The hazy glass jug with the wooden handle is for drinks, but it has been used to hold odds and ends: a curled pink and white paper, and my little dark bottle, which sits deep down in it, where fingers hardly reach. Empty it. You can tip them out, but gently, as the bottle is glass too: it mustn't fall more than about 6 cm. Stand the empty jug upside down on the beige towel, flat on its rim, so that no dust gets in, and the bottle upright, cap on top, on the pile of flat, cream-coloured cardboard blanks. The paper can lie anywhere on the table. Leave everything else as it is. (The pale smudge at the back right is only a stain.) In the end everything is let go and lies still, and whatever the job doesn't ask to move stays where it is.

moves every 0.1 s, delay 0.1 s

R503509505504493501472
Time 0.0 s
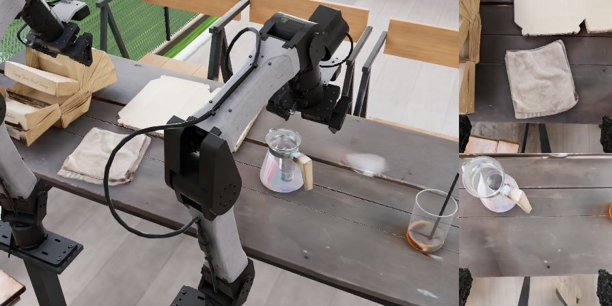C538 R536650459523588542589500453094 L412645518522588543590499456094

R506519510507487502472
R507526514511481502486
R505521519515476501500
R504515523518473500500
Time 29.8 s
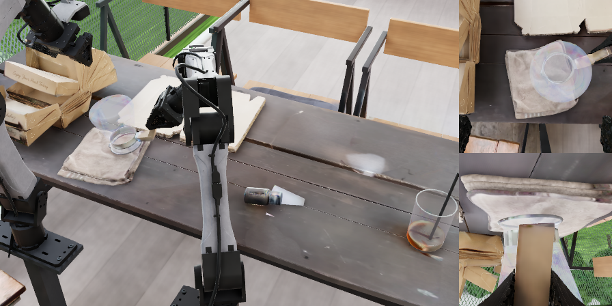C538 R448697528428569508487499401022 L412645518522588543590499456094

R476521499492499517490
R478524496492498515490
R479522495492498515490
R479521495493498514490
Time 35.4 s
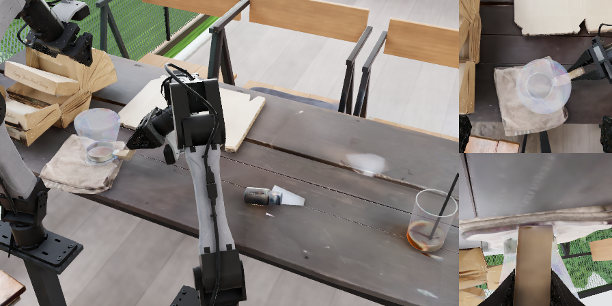C538 R436708523421561500489485402022 L412645518522588543590499457094

R495496511507499505490
R495496511507499505490
R495496511507499505490
R495496511507499505490
R495496510507499505490
R496496509506499504490
R497496509505500504490
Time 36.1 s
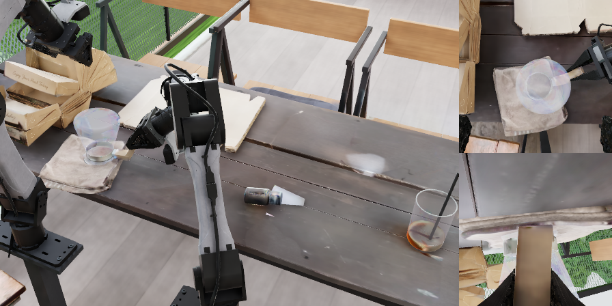C538 R435708523420561500489487401022 L412645518522588543590499457094

R498496508504500503490
R499496506503500503490
R500496504502500502490
R500496503
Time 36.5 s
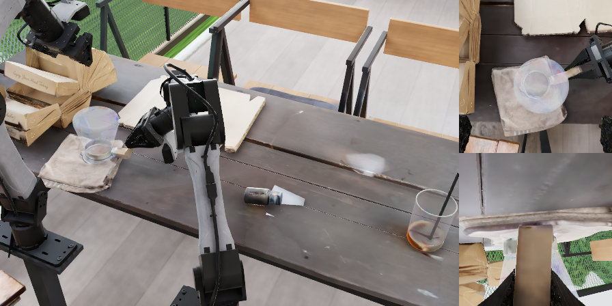C538 R434708525420559502490490401022 L412645518522588543590499457094

R501496502
R501496501
R501496501
R500496500
R499496500
R499496500
R499497500
R499497500
R499497500
R500497500
R500497500
R499497500
R499497500
R500497500
R500498500
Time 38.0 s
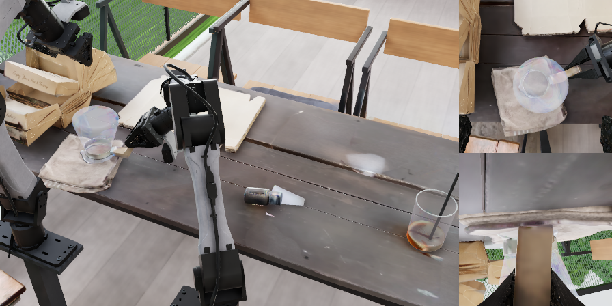C538 R434708525419559503490491401022 L412645518522588543590499457094

R500498500
R500498500
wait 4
R503498502500500498490
R507497505499500496490
R511498506499500495490
R515501506499500494490
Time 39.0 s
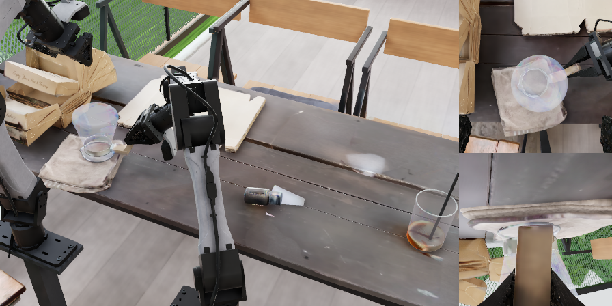C538 R434705527419559503490491401022 L412645518522588543590499457094

R519505504499501493490
R521508503499501494490
R521509503499501494490
R520507504500501495490
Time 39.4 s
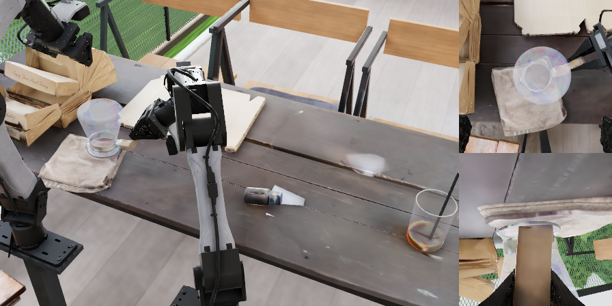C538 R438705529421561503488489401022 L412645518522588543590499457094

R515506503501500496490
R514506501501500496490
R513506501501500496490
R514506502501500497490
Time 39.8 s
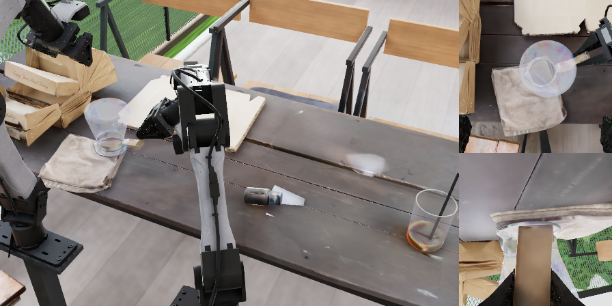C538 R441705530421561504487489401022 L412645518522588543590499457094

R514505503501500497490
R515505504501500497490
R515505503501500497490
R512505501500500497490
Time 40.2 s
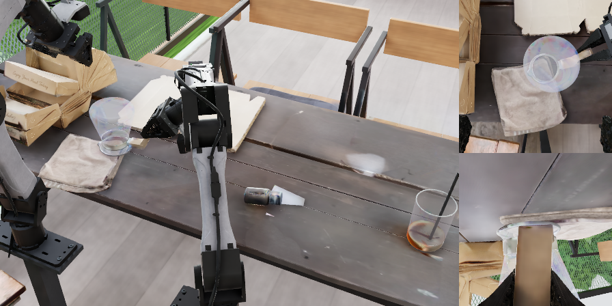C538 R445705532421562505486490402022 L412645518522588543590499457094

R509505499500499497490
R506505498500499497490
R504505498500499497490
R504505498500499497490
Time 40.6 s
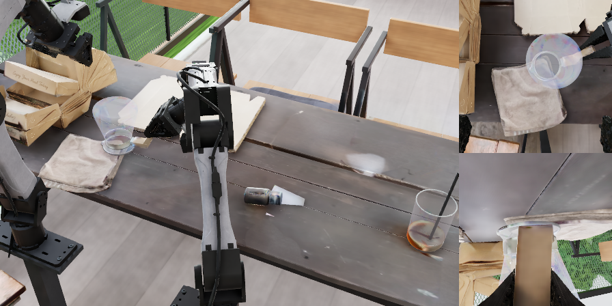C538 R446706532421562505486490402022 L412645518522588543590499457094

R504505498501499497490
R504504498
R504504499
R503503498
